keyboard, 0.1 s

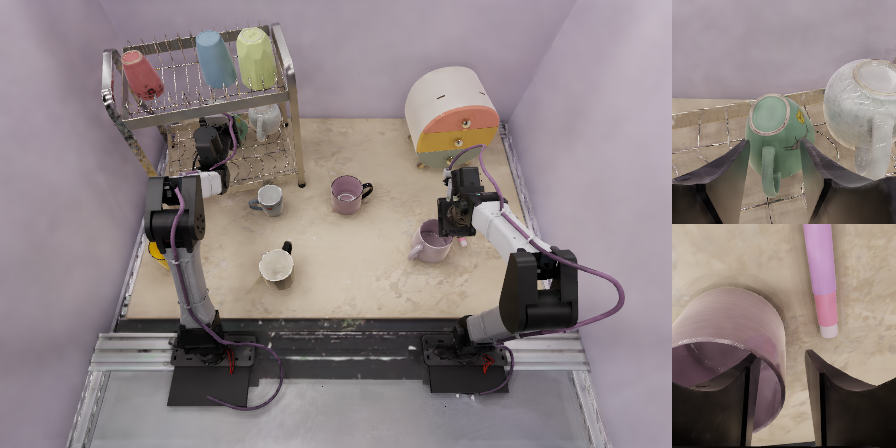R 317 887 466, 8 92 39, 100 -9 0, 36. L -320 819 785, -5 8 100, 100 2 5, 42. Camera 954, 1 87 49, 100 -1 0

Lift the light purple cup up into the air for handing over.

R> d1 w1 x36 L> r5 i1 z2
